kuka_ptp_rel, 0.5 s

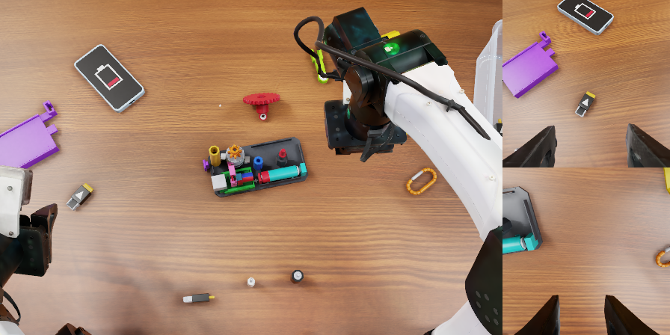R joints 22 102 84 -71 2 19, 307 -130 136, 3 -2 -100, 4 -100 2, 28. L joints 43 41 40 -56 34 41, 200 307 185, 70 -10 -70, -14 -99 1, 43. Camera 19 35 906, 31 -2 -95, -1 -100 1

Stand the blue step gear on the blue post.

R: PTP_REL {A1 -13.04, A2 -5.49, A3 -6.28, A4 0.88, A5 -0.13, A6 -9.18}
R: GRIP(31.8)
L: GRIP(43.4)
